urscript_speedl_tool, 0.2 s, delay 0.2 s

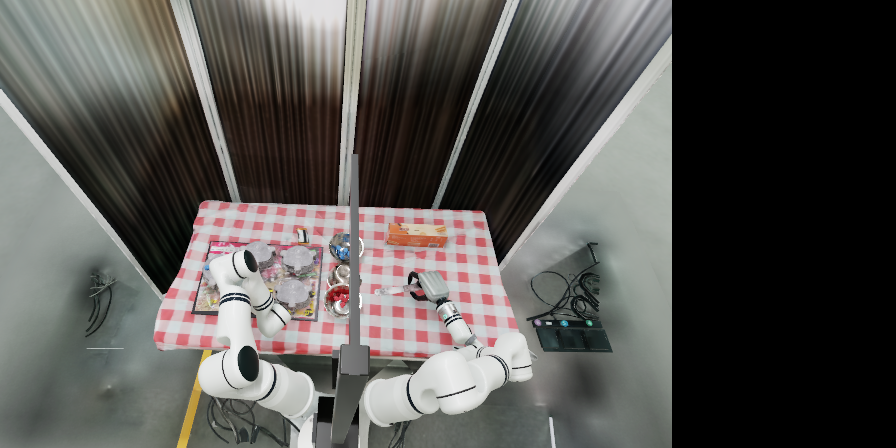R 289 1278 590, -73 67 12, -20 -38 91, 24, tips -22 100 109, -39 121 136, -35 88 77, -47 85 61, -66 89 51. L -270 1277 572, 27 93 25, -71 2 70, 93, tips 9 76 135, 22 155 141, 29 86 94, 42 85 73, 60 88 60. Camera 1352, 2 83 56, 100 -2 0

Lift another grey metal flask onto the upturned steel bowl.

speedl(in_tool([0.000, 0.000, 0.000, 0.00, 0.00, 0.00]), a=5) # right
rq_move(255) # right
set_thumb([0.000, 0.000, 0.000]) # right
set_index([0.000, 0.000, 0.000]) # right
set_middle([0.000, 0.000, 0.000]) # right
set_ring([0.000, 0.000, 0.000]) # right
set_little([0.000, 0.000, 0.000]) # right
speedl(in_tool([0.003, 0.000, 0.002, 0.00, 0.00, 0.00]), a=5) # left
rq_move(84) # left
set_thumb([0.000, 0.000, 0.000]) # left
set_index([0.000, 0.000, 0.000]) # left
set_middle([0.000, 0.000, 0.000]) # left
set_ring([0.000, 0.000, 0.000]) # left
set_little([0.000, 0.000, 0.000]) # left
